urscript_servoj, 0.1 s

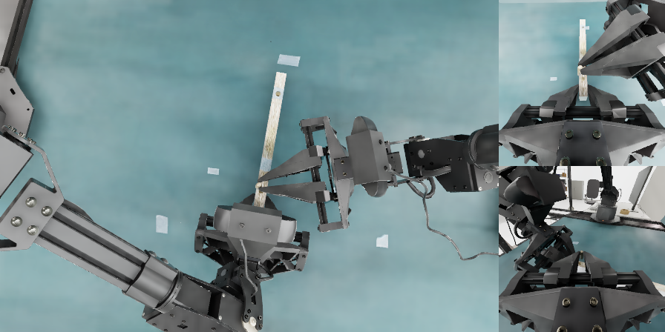R joints -8 21 48 -29 -63 7, -25 -8 91, -31 94 -16, 95 32 4, 6. L joints -23 44 -14 -134 -87 52, -44 -3 36, 79 0 -61, -1 -100 -1, 15. Camera -120 -5 703, 19 4 -98, 17 -99 -1
servoj([-0.1432, 0.3694, 0.8447, -0.5003, -1.1011, 0.1306]) # right
rq_move(232) # right
servoj([-0.3991, 0.7750, -0.2388, -2.3374, -1.5254, 0.9093]) # left
rq_move(198) # left

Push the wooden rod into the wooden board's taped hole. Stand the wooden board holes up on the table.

servoj([-0.2187, 0.3558, 0.8473, -0.5183, -1.0836, 0.1489]) # right
rq_move(255) # right
servoj([-0.3951, 0.7794, -0.2360, -2.3546, -1.5143, 0.9160]) # left
rq_move(255) # left
